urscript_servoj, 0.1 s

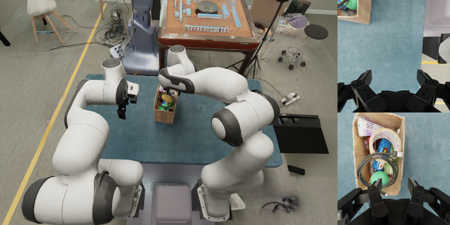R joints 3 6 23 -119 -3 124 -13, 507 -5 251, 0 0 -100, -8 -100 0, 51. L joints 0 -40 0 -153 0 112 45, 330 250 313, -2 0 -100, -100 1 2, 85. Camera -199 33 1148, 53 -1 -85, 2 -100 3
servoj([0.0530, 0.1023, 0.4068, -2.0721, -0.0488, 2.1640, -0.2227]) # right
rq_move(101) # right
servoj([-0.0031, -0.7015, -0.0019, -2.6659, 0.0012, 1.9524, 0.7909]) # left
rq_move(0) # left

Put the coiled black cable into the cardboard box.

servoj([0.0511, 0.0684, 0.4070, -2.0200, -0.0276, 2.0681, -0.2372]) # right
rq_move(0) # right
